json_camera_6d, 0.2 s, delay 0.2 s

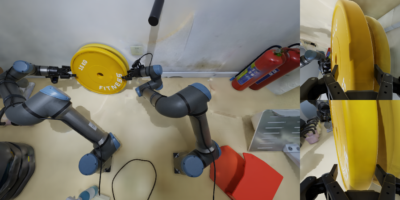R -212 -206 985, -91 3 42, 28 -71 65, 73. L -598 -221 969, 89 -3 45, -33 -72 61, 70. Camera 1026, -1 -40 -92
{"right": {"position": [-0.212, -0.206, 0.985], "rotation": [-0.319, -0.705, -0.634, 0.282, -0.709, 0.647], "gripper": 0.073}, "left": {"position": [-0.598, -0.221, 0.969], "rotation": [-0.301, 0.691, 0.657, -0.329, -0.722, 0.608], "gripper": 0.070}}

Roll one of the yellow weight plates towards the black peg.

{"right": {"position": [-0.213, -0.201, 0.981], "rotation": [-0.319, -0.696, -0.643, 0.282, -0.718, 0.637], "gripper": 0.068}, "left": {"position": [-0.597, -0.218, 0.965], "rotation": [-0.301, 0.684, 0.665, -0.329, -0.729, 0.600], "gripper": 0.070}}
